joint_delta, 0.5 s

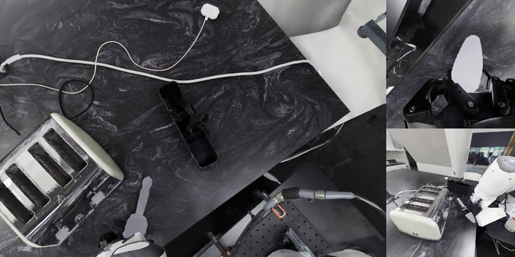R joints 4 4 34 -145 -32 143 117, 371 251 45, 16 -22 -96, 79 61 -1, 57. Camera 325 83 1029, 17 -15 -97, -65 -76 0

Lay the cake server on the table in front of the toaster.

R503575482528443531540460
